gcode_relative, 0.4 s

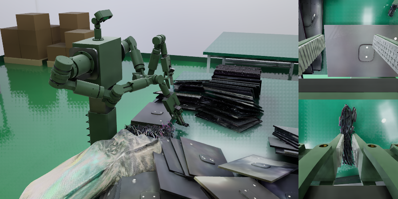R 514 119 43, 35 28 -89, -35 -85 -40, 14. L 379 315 213, 21 0 -98, 0 -100 0, 82. Camera 944 -1676 871, -32 88 -34, 94 34 0

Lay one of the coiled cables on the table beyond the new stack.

T1 G91 G1 X-0.6 Y-0.1 Z-12.0 A0.0 B0.0 C0.0 S11.3
T2 G91 G1 X0.0 Y0.0 Z0.0 A0.0 B0.0 C0.0 S85.0
